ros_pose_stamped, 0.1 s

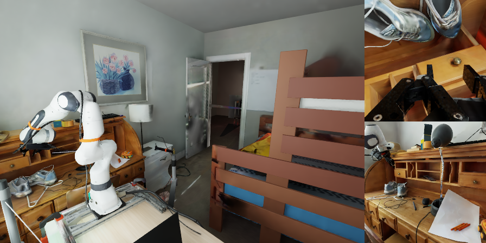R 574 286 458, 49 31 -81, -8 95 32, 47. Camera -1081 362 971, 68 -70 -21, -72 -70 0
pose: {position: {x: 0.5744, y: 0.2863, z: 0.4576}, orientation: {x: 0.003, y: 0.952, z: 0.165, w: 0.256}}
gripper: {position: 0.0471}

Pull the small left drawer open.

pose: {position: {x: 0.6350, y: 0.3518, z: 0.4144}, orientation: {x: -0.010, y: 0.931, z: 0.187, w: 0.313}}
gripper: {position: 0.0464}
